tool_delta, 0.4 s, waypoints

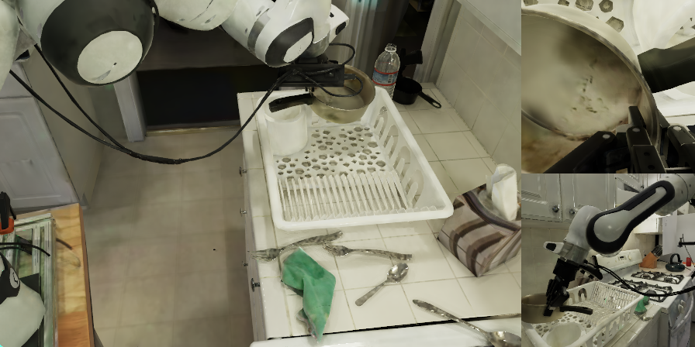R 119 546 893, 13 89 43, -99 8 12, 8. Camera 706, 0 68 73, 100 0 0

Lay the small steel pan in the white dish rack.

R584478506498507470492
